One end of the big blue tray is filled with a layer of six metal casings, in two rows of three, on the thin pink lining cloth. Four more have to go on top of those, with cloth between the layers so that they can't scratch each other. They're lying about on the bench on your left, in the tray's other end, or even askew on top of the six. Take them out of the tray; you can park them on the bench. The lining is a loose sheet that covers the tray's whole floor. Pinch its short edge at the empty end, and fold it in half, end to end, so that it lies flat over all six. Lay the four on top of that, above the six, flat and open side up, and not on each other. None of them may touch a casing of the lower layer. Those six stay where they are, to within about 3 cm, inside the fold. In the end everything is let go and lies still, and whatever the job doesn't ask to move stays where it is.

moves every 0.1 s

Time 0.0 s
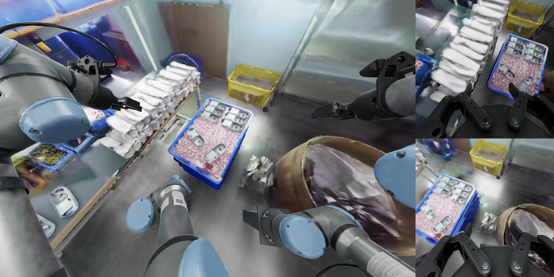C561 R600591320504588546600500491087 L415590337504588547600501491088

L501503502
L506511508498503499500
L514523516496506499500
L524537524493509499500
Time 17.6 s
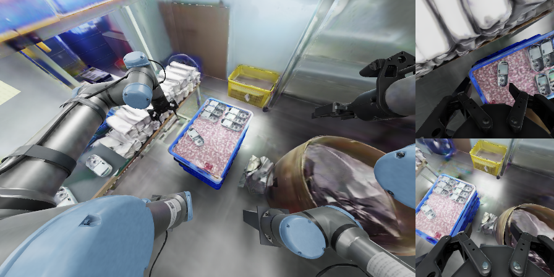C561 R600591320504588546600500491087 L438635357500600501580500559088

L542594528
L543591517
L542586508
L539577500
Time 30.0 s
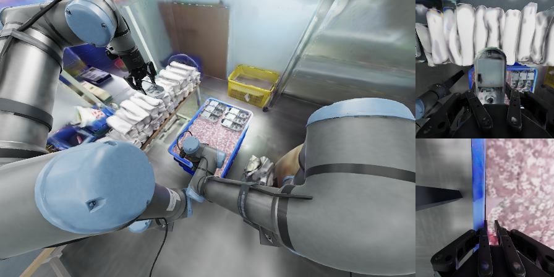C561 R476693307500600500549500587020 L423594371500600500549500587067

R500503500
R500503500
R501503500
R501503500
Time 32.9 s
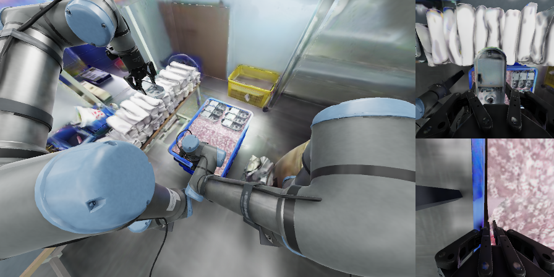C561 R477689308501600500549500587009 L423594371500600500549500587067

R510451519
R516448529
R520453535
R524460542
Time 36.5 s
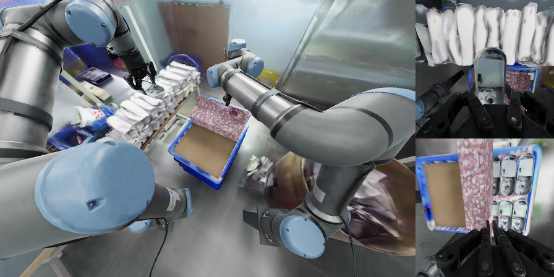C561 R523644392493599489549513586009 L423594371500600500549500587067

R507509512
R507509512498500502491
R507509512
R508509513498500502491
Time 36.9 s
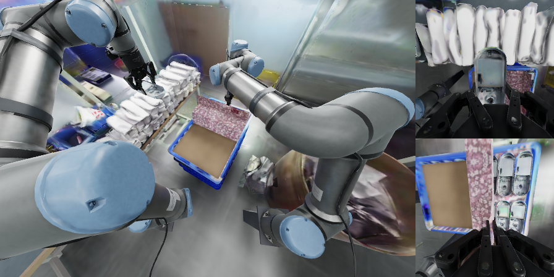C561 R526647397492599486548516586009 L423594371500600500549500587067

R508509512497500501491
R506506508
R505507508
R505508509499500501491
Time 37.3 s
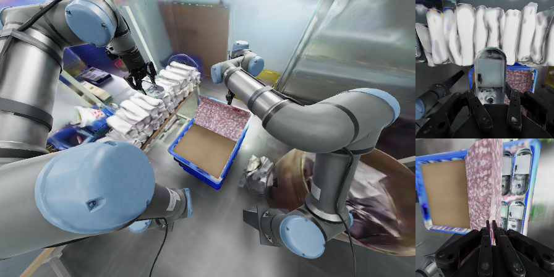C561 R528650400491598484548519586009 L423594371500600500549500587067

R506510512498500502491
R506510511498500502491
R507511511498500501491
R507511511498500501491
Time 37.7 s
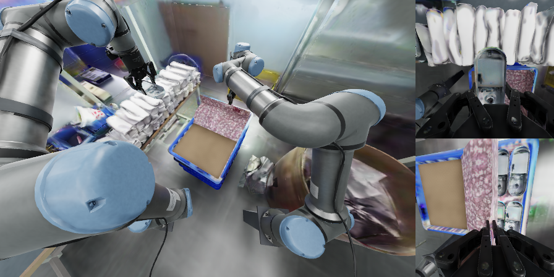C561 R530653404489598481548521585009 L423594371500600500549500587067

R507511511497500501491
R507510511
R505507507
R505508507499500502491
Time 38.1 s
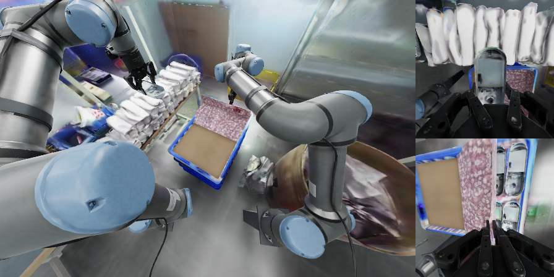C561 R532656408489597479547524585009 L423594371500600500549500587067

R505509508
R506512511498500502491
R506511511497500501491
R507512511497500501491
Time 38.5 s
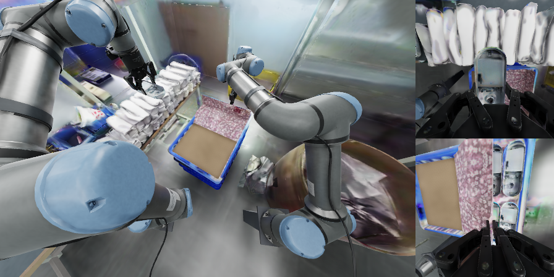C561 R534660411487596477547527584009 L423594371500600500549500587067

R507511511498500501491
R506511510498500501491
R506511510498500502491
R505509507
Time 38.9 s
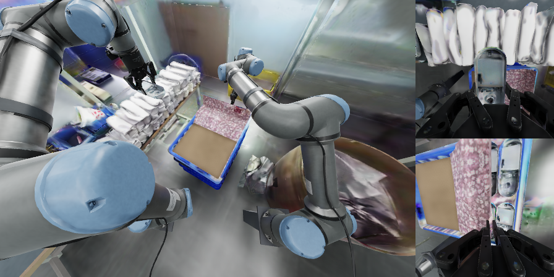C561 R536664415485595474546530584009 L423594371500600500549500587067

R505509507
R505509508499501501491
R506511510498501501491
R507512511
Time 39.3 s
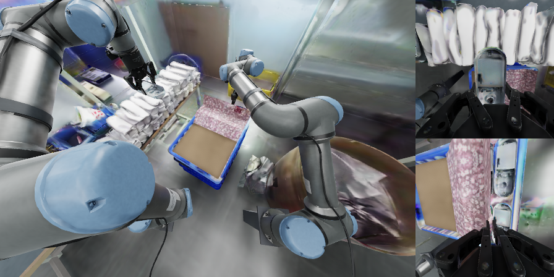C561 R538667418484595473547531583009 L423594371500600500549500587067

R507512510498500501491
R507512510
R506512510498500501491
R506512510
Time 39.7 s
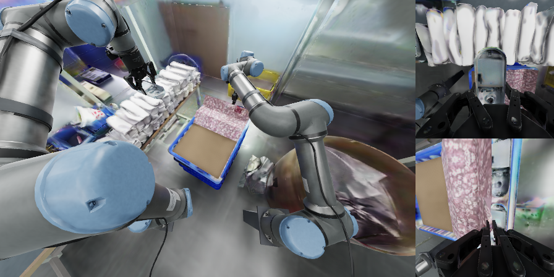C561 R540671422483594471546533582009 L423594371500600500549500587067

R505509507
R504509505
R504509505
R504511506
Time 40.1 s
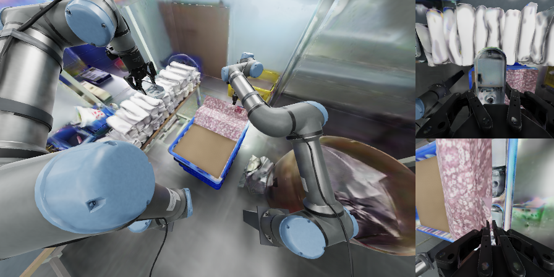C561 R541675424483594471546534582009 L423594371500600500549500587067

R504510505
R503509505
R503508504
R503507504
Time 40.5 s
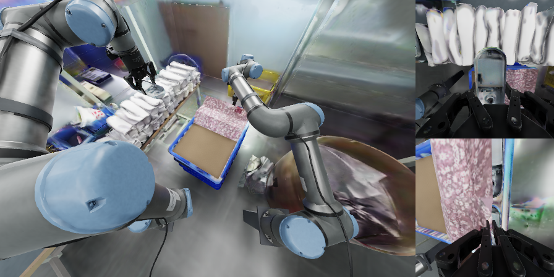C561 R542677426483594471546534582009 L423594371500600500549500587067

R503507503
R503507503
R503506503
R503505503
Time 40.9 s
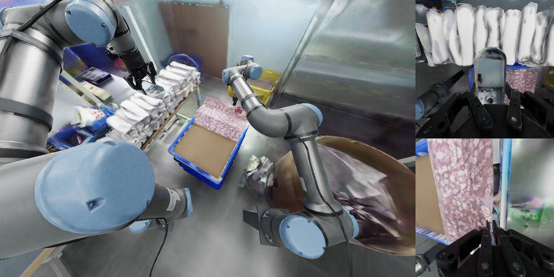C561 R543679427483594471546534582009 L423594371500600500549500587067

R502505503
R502504502
R502504502
R502504501
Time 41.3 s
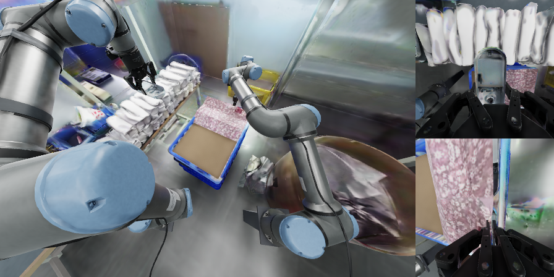C561 R543681427483594471546534582009 L423594371500600500549500587067

R502504501
R502503501
R502504501
R502503502
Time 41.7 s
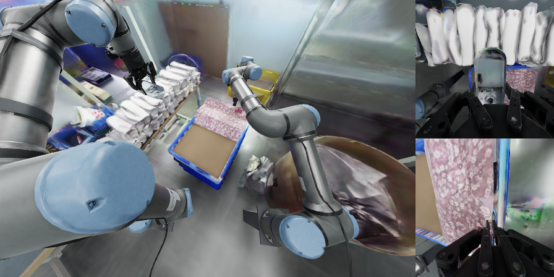C561 R543681428483594471546534582009 L423594371500600500549500587067

R502503502
R502503502
R502504501
R502504501
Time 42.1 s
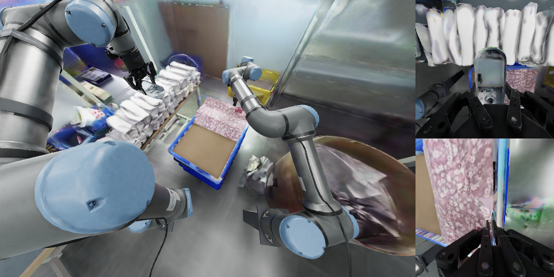C561 R543682428483594471546534582009 L423594371500600500549500587067

R502504501
R502504501
R501502501
hold
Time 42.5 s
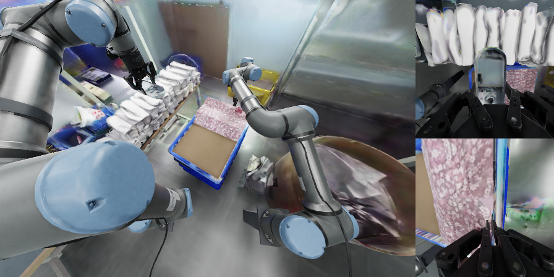C561 R544683429483594471546534582009 L423594371500600500549500587067

hold
hold
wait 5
R500500500499500500516
R500500500499500500516
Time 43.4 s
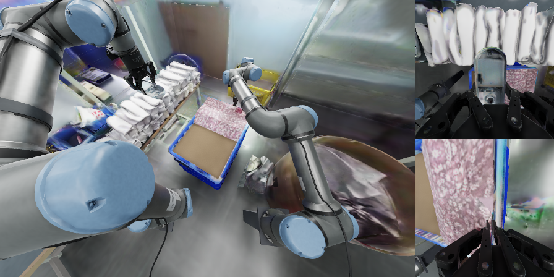C561 R544683429483594470546534582014 L423594371500600500549500587067

R500500500500500500516
R500499500500500500506
R500485500
R500472501
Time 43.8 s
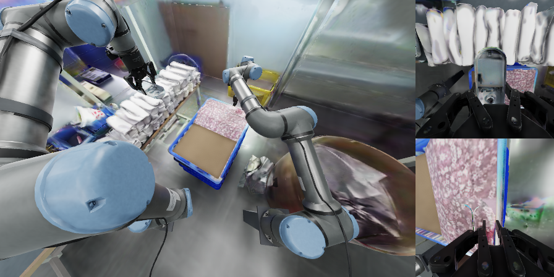C561 R544680429483594470546534582025 L423594371500600500549500587067

R506462488502503499504
R512456477504506497500
R519455461506511495511
R522458457507513494507
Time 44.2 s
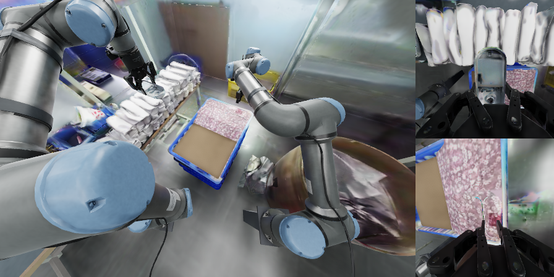C561 R549665420485596476555528579033 L423594371500600500549500587067

R524463451508515494513
R524462452508515495507
R524463451508515495513
R524463451508515495507
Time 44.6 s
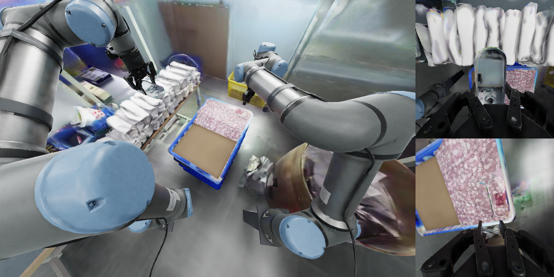C561 R558652402488599489571516569046 L423594371500600500549500587067

R525464451509515496514
R524464451509515497507
R524464451509515497513
R524463451509515497507
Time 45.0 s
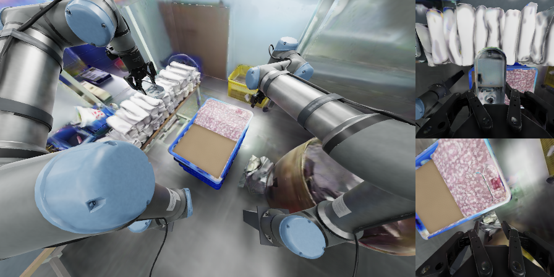C561 R567639384491600502583506555060 L423594371500600500549500587067

R524464451509515498513
R523464451509515498507
R524464451509515499514
R524464451509515499507
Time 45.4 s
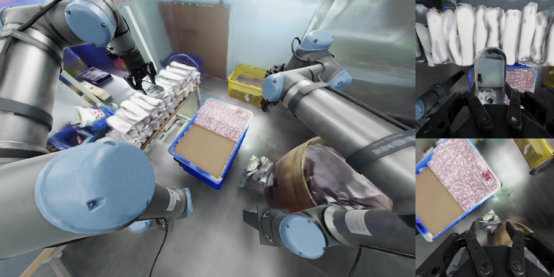C561 R576625366495599515592499538074 L423594371500600500549500587067

R524464451510515500514
R524464452510515500507
R524464451510515501509
R524465451510515501500
